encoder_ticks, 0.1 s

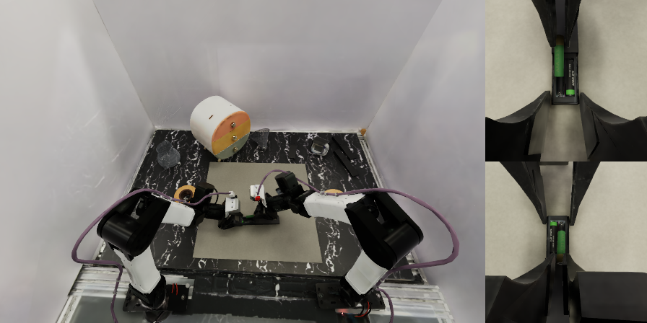R joints 31 100 46 4 -47 -41, 265 -22 54, 1 85 -52, 100 0 1, 9. L joints -26 106 36 25 55 39, 259 38 23, 1 -91 -41, -100 -1 -1, 33. Camera -81 8 817, 62 2 -78, -1 -100 -3
2402,3182,2576,2091,1517,1586,9,1750,3251,2461,2332,2674,2491,33

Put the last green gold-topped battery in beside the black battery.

2410,3201,2579,2106,1518,1591,0,1750,3251,2461,2332,2674,2491,18
